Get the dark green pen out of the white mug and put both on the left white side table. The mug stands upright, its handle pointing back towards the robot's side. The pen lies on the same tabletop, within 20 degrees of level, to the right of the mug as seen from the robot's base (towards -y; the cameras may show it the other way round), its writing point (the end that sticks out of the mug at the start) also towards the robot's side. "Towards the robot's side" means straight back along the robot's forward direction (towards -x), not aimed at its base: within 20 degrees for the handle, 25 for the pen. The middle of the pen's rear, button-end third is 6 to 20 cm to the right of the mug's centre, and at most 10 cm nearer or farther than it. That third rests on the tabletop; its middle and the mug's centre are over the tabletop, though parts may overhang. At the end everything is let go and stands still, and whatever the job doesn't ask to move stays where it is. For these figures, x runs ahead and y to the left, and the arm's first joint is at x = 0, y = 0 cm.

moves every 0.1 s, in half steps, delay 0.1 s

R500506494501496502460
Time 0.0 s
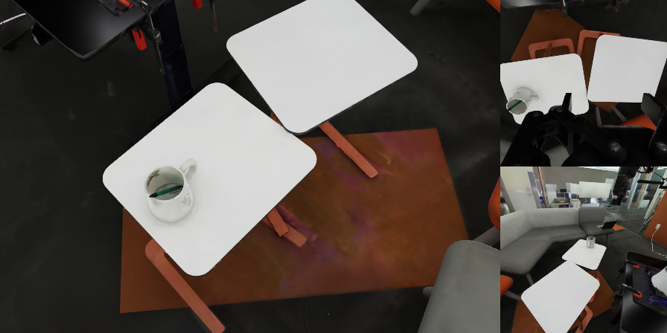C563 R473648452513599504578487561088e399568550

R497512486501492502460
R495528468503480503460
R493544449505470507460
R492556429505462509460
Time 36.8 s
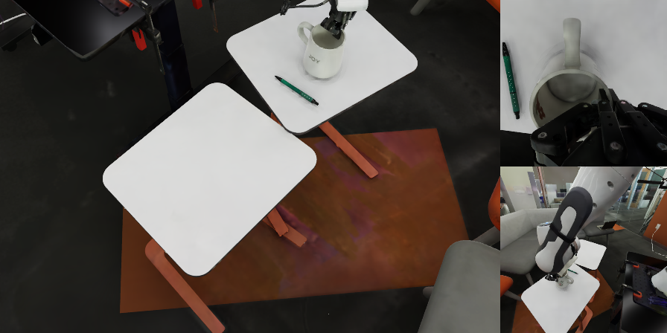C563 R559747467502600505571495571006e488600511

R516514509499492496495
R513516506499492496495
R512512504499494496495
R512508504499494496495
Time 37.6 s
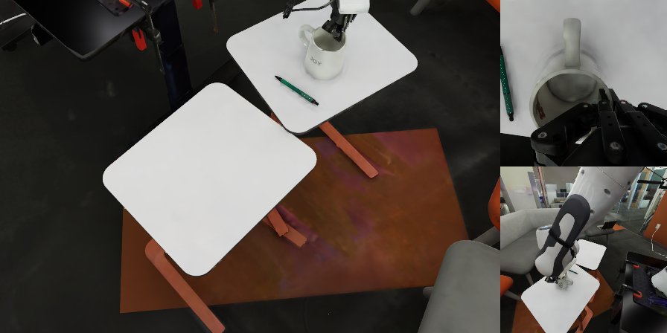C563 R560750467502600504570495572006e490602511

R508502506501494496495
R506502504
hold
hold
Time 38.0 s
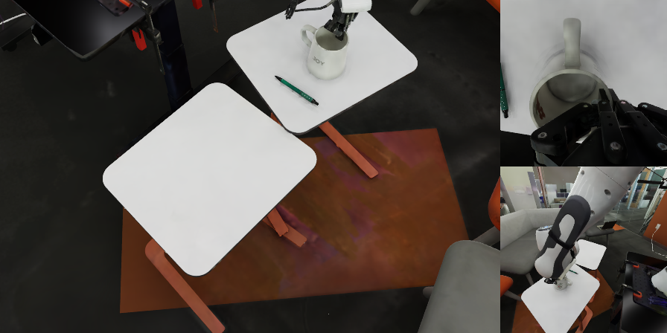C563 R561750468503600504567495574006e490603511

hold
hold
hold
hold
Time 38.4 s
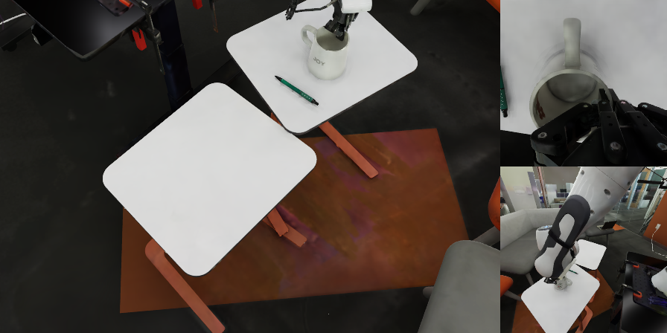C563 R561750467504600504567494574006e490603511

hold
R496502501
R496502501
R497502503501500502540
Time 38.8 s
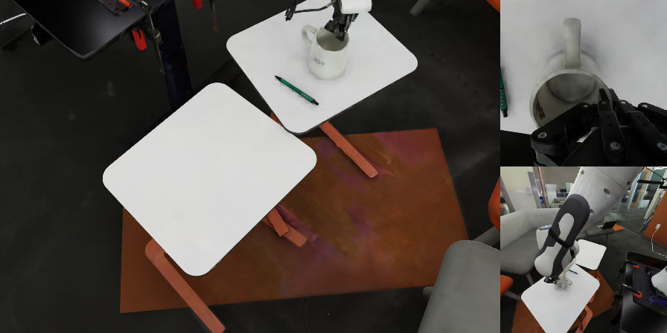C563 R561749467504600504568494573006e490602510

R497502503501500502540
R497502503501500502540
R496500501501502502540
R496488501501502502534
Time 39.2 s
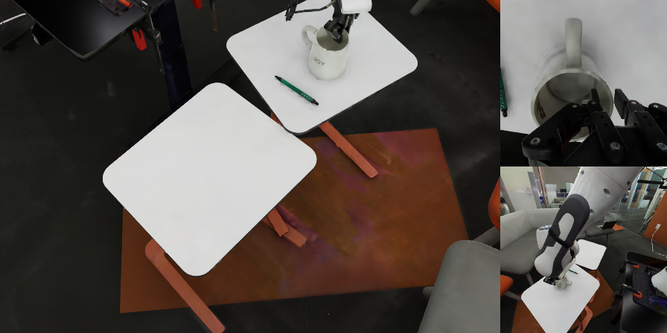C563 R561749467504600504567494574035e490602510

R496476501501502502525
R497440503501502502517
R497408503501502502508
R493380505
